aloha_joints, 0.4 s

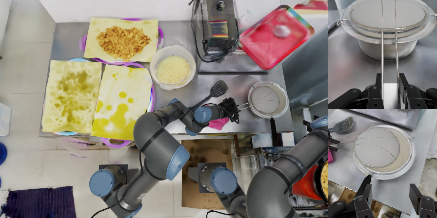R joints -150 -88 -108 -69 126 -81, 261 -687 286, 55 22 -81, 38 -92 0, 54. L joints -135 -133 -102 18 67 16, 374 -431 90, 24 -79 -56, -96 -29 0, 25. Camera 73 -6 1217, 26 0 -96, -2 -100 0
[-2.361, -2.321, -1.785, 0.308, 1.173, 0.279, 0.29, -2.620, -1.533, -1.880, -1.199, 2.197, -1.420, 0.61]

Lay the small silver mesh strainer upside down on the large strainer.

[-2.359, -2.319, -1.788, 0.311, 1.170, 0.277, 0.62, -2.620, -1.533, -1.880, -1.199, 2.197, -1.420, 0.61]
